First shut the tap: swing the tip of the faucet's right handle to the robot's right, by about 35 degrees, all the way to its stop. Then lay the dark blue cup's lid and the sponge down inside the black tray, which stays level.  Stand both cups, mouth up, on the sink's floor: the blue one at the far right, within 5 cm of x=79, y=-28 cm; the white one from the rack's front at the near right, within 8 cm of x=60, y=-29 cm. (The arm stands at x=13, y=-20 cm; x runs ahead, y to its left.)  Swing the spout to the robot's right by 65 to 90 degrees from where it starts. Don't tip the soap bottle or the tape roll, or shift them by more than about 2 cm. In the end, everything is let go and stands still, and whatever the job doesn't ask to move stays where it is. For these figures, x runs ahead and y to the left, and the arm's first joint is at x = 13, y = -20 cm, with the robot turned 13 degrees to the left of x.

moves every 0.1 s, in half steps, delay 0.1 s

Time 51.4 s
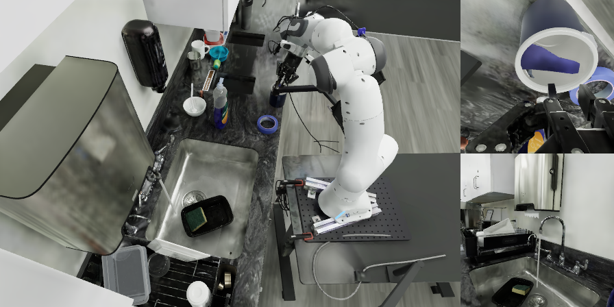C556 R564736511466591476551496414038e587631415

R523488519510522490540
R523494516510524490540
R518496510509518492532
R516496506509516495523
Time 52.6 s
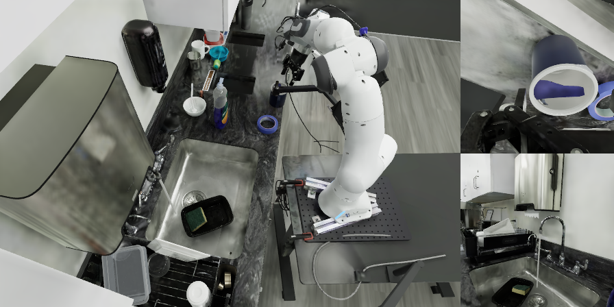C556 R571736517471595487533497406088e587629413

R501494493507504501500
R501494493507502501500
R500494490
R500494490
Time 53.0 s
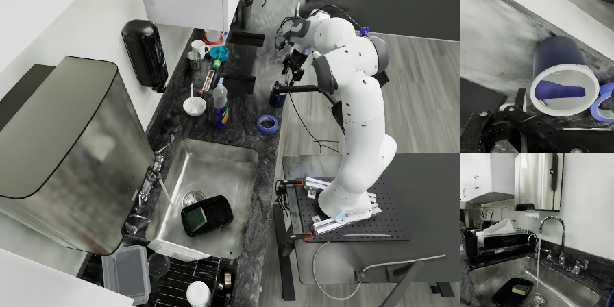C556 R571735517471595490532499405088e588628412

R502496494
hold
hold
R502504504
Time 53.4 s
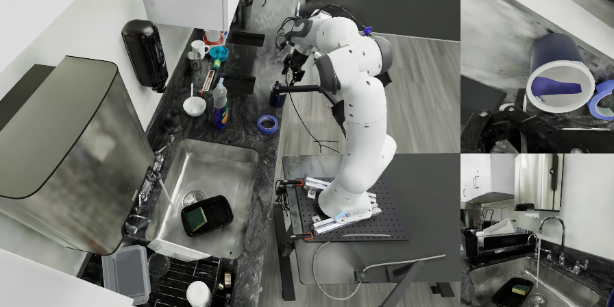C556 R571735516470595490531500405088e588627411

R499504504
R499504504
R499504504
R499504504
R499504504
R501504506
R505524507
R511542509
R512548510
R509552508
R502546507
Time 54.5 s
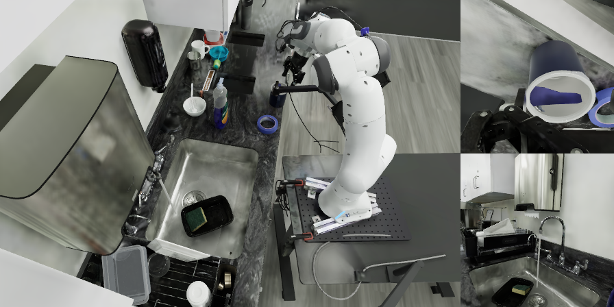C556 R573740516473596490532499405088e587628412

R495538506
R492528506501502506500
R491522505501502506500
R489520504499502507500
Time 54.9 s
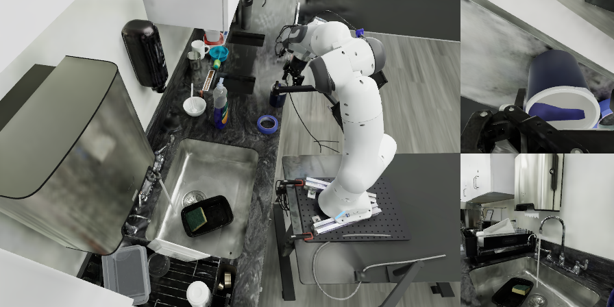C556 R573745516474596490532499405088e586631414

R489520504501502508500
R489522504501502508500
R489522504502502507500
R490518502501502506500
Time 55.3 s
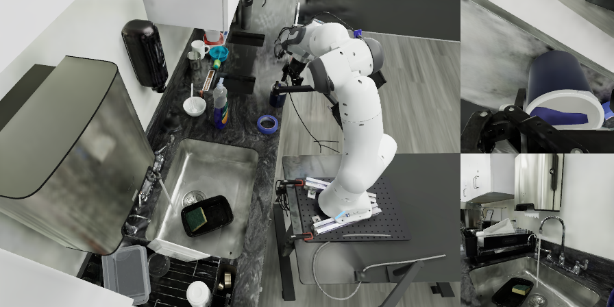C556 R572747516474596490532499405088e585631415

R492512504501502506500
R492508504499502507500
R493504505501502508500
R493504505501502508500
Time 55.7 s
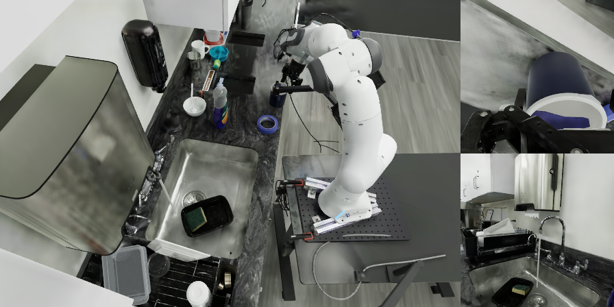C556 R572748516473596490532499405088e585632415

R496504505501502506500
hold
hold
hold
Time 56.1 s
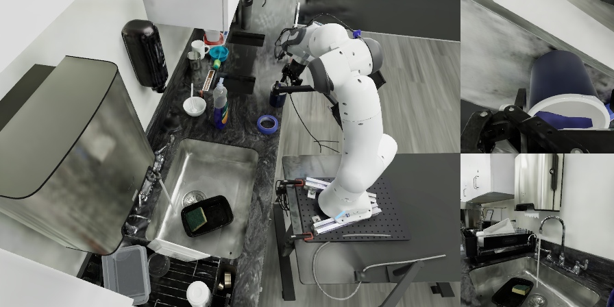C556 R572749516471595490531500405088e585632415

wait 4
R497498497
R491498495
R489498494
R485498493
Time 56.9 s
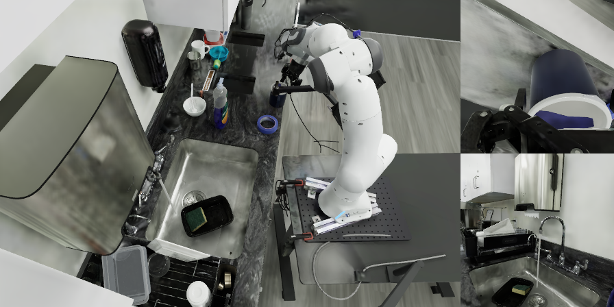C556 R571749516471595490531500405088e585632416

R482496490
R485496490
R489496491
R494496492
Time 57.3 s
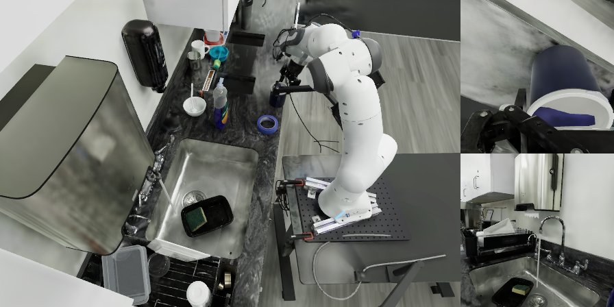C556 R569749516471595490532500405088e585632415

R496496492
R496496492
R496496492500502500460
R498496493500502500460
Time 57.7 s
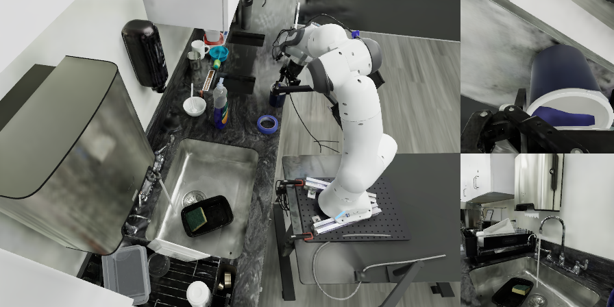C556 R569749516471595490532500405085e585632415

R499494494500502500460
R501494493500502500460
R502494494500502500460
R501494496500500500460
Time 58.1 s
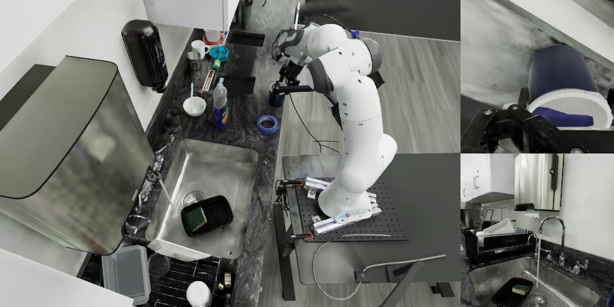C556 R568749515471595491531500405083e585632415

R501494498
hold
hold
hold
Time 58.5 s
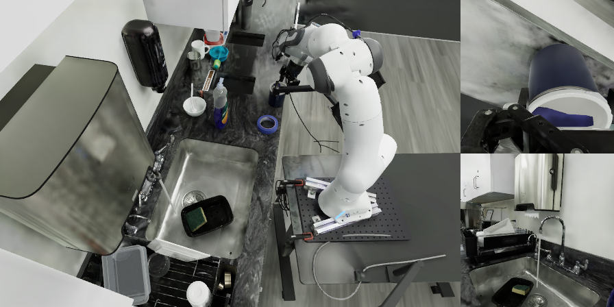C556 R568748515470595491531501405083e585631414

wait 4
R504490501
R504478501
R504466501
R504456501
R501464498
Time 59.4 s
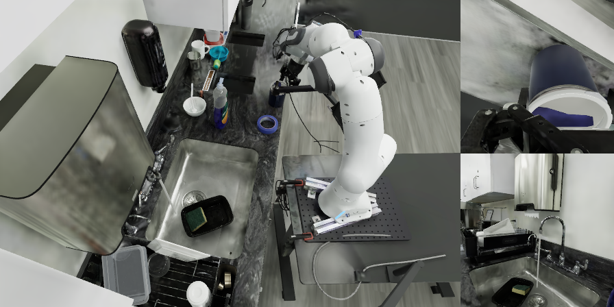C556 R569745516471595492532502405083e586630413

R500476497
R498488496
R498496496
hold
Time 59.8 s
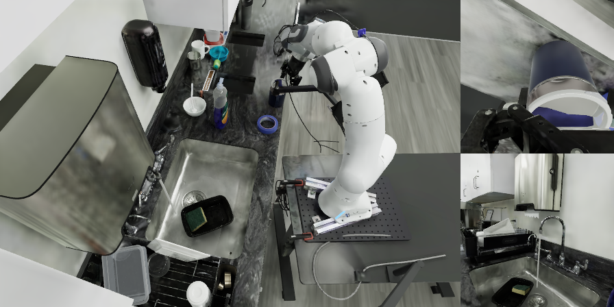C556 R569743515471595491532501405083e587629412

hold
hold
hold
hold
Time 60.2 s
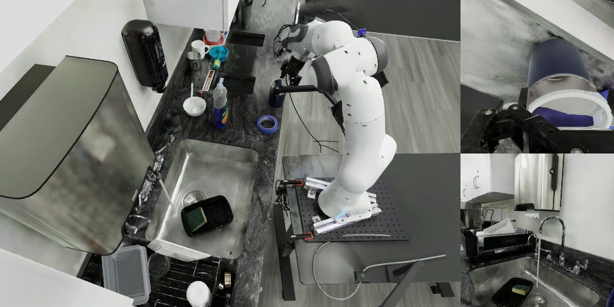C556 R569742515471595491532500405083e587629412

R503502503
R503502503
R503502503
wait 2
R507474504
R513446506
R521402506
